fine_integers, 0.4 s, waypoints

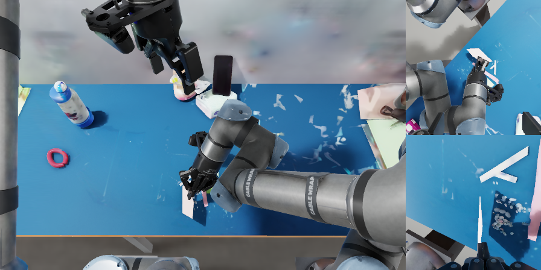R 244 105 70, -45 39 -80, 6 -88 -46, 1. L 327 119 492, -15 -12 -98, 70 69 -19, 88. Camera -19 59 913, 49 1 -87, 1 -100 -1
24380,10498,6965,-26079,-2357,6033,143,32705,11908,49244,-11791,-27971,2566,8760

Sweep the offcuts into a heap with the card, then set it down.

25201,27965,5994,-22623,-5236,6603,19,32719,11915,49251,-11775,-27973,2578,8760
